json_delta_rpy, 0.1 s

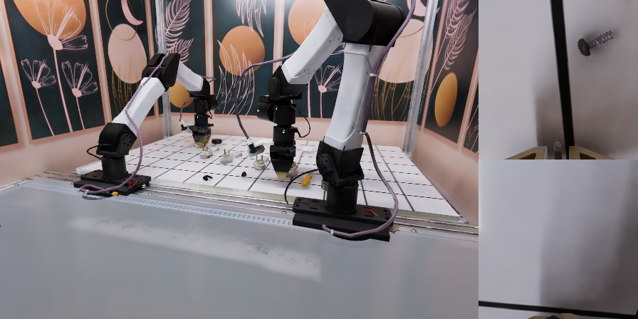R 134 -150 38, 0 1 -100, 99 15 0, 4. L 471 264 15, 0 0 -100, 100 -7 0, 4. Camera -599 -283 295, 91 32 -28, 33 -94 0

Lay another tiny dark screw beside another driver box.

{"right": {"position": {"x": 16.8, "y": -2.3, "z": 8.1}, "rotation": {"roll": -0.1, "pitch": 0.0, "yaw": -2.2}, "grip": 0.00}, "left": {"position": {"x": -1.8, "y": -11.1, "z": 12.4}, "rotation": {"roll": 0.0, "pitch": -0.8, "yaw": -0.7}, "grip": 0.00}}
